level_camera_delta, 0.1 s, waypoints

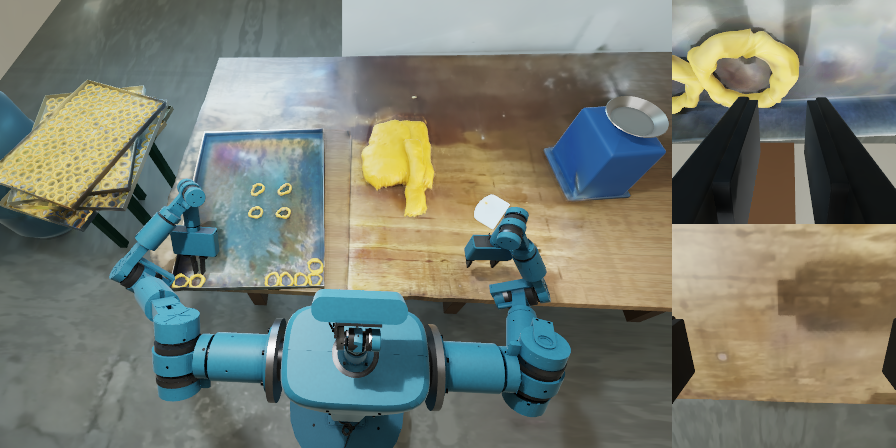R 467 1129 506, 1 100 0, 100 -1 -1, 72. L -477 1157 499, -5 84 -55, 100 1 -8, 17. Camera 1215, -1 86 50, 100 1 0

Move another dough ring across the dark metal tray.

L498509493500499500501
